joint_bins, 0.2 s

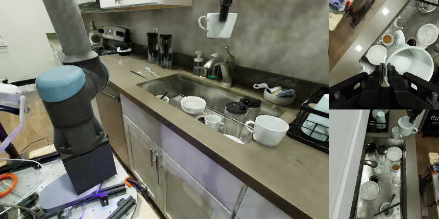R joints -222 -96 93 -88 -85 188, 438 -181 372, 7 6 -100, 76 64 10, 7. Camera -41 -499 362, 54 68 -50, 78 -63 0

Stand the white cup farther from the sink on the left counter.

152 137 129 116 128 143 1
